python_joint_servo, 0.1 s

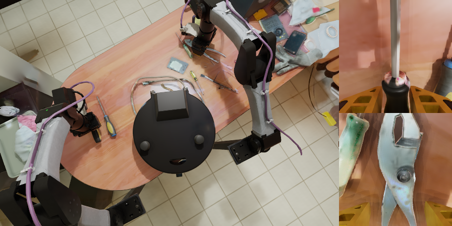R joints -1 147 130 -76 0 -35, 481 -315 18, -4 0 -100, 57 -82 -3, 51. L joints -9 115 80 -56 0 -10, 357 257 36, -2 1 -100, 3 -100 -1, 23. Camera 148 10 775, 16 -8 -98, -44 -90 0
right.servo_j([-0.010, 2.559, 2.266, -1.320, -0.002, -0.613])
right.gripper.move(0.051)
left.servo_j([-0.150, 2.005, 1.398, -0.983, -0.002, -0.177])
left.gripper.move(0.023)

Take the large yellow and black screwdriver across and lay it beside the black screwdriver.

right.servo_j([-0.011, 2.527, 2.219, -1.260, -0.008, -0.614])
right.gripper.move(0.052)
left.servo_j([-0.149, 2.013, 1.354, -0.920, 0.001, -0.180])
left.gripper.move(0.000)
